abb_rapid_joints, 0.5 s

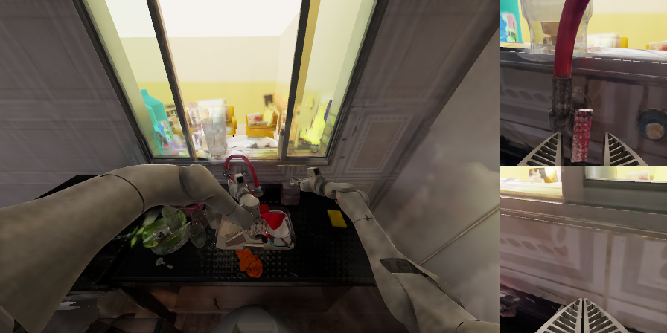R joints -35 -18 3 -81 4 -30 32, 765 -252 184, 84 34 -43, 38 -93 0, 0. L joints -29 -5 154 -68 -139 -58 63, 751 132 194, 91 34 -26, 35 -94 1, 38. Base. Camera 59 26 743, 84 0 -55, 0 -100 0
T_ROB_R: MoveAbsJ [-34.7,-18.0,2.5,-81.0,3.8,-29.8,31.7], vmax, fine, tool0;
T_ROB_R: g_MoveTo 0.0;
T_ROB_L: MoveAbsJ [-29.0,-5.2,154.0,-67.8,-138.6,-58.4,62.9], vmax, fine, tool0;
T_ROB_L: g_MoveTo 38.3;
Set_base [0.0,0.0,0.0];

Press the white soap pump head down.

T_ROB_R: MoveAbsJ [-34.6,-17.7,2.2,-79.0,3.5,-27.5,31.4], vmax, fine, tool0;
T_ROB_L: g_MoveTo 37.8;
